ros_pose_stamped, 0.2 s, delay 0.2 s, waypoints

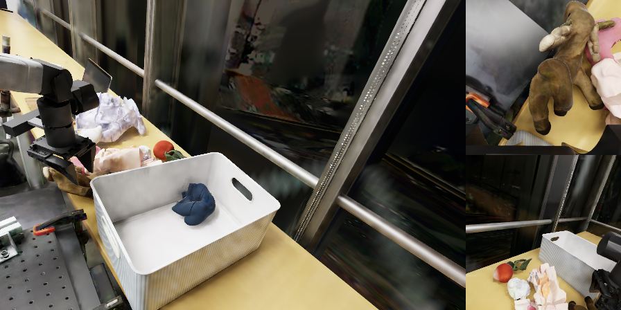R 368 200 126, 6 11 -99, 78 62 12, 48. Camera 281 -387 560, 62 62 -49, 77 -60 22
pose: {position: {x: 0.3682, y: 0.2003, z: 0.1259}, orientation: {x: 0.431, y: 0.900, z: 0.062, w: 0.004}}
gripper: {position: 0.0476}

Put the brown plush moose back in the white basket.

pose: {position: {x: 0.3714, y: 0.2000, z: 0.1295}, orientation: {x: 0.340, y: 0.936, z: 0.084, w: 0.016}}
gripper: {position: 0.0457}
